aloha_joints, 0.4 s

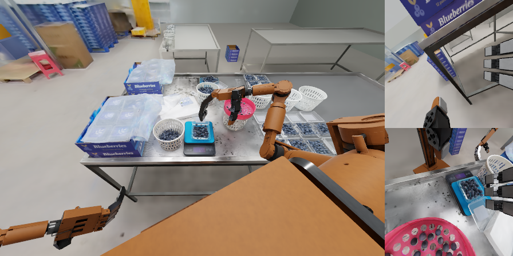R joints 130 -74 -50 -80 63 106 -43, 453 -386 189, -61 8 -79, -79 3 61, 112, tips -130 -32 146, -222 -159 110, -199 -190 107, -171 -216 95. L joints -86 -76 -117 91 -59 -115 0, 451 383 -80, 91 30 -27, 31 -95 0, 121, tips -132 38 143, -216 178 107, -192 209 104, -161 233 93. Torso joints 627. Base. Head -26 49. Camera 81 -24 676, 60 -29 -75, -43 -90 0
[-1.497, -1.331, -2.051, 1.591, -1.036, -2.011, 0.002, 1.00, -0.132, 0.038, 0.143, -0.216, 0.178, 0.107, -0.192, 0.209, 0.104, -0.161, 0.233, 0.093, 2.262, -1.299, -0.865, -1.389, 1.097, 1.855, -0.759, 0.98, -0.130, -0.032, 0.146, -0.222, -0.159, 0.110, -0.199, -0.190, 0.107, -0.171, -0.216, 0.095, 0.627, 0.000, 0.000, 0.000, -0.449, 0.849]

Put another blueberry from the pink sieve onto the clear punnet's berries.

[-1.497, -1.331, -2.051, 1.591, -1.036, -2.011, 0.002, 1.00, -0.131, 0.037, 0.143, -0.216, 0.177, 0.107, -0.191, 0.209, 0.105, -0.161, 0.233, 0.094, 2.252, -1.309, -0.862, -1.396, 1.097, 1.844, -0.758, 0.98, -0.129, -0.032, 0.146, -0.222, -0.158, 0.110, -0.198, -0.190, 0.106, -0.171, -0.216, 0.094, 0.627, 0.000, 0.000, 0.000, -0.449, 0.847]
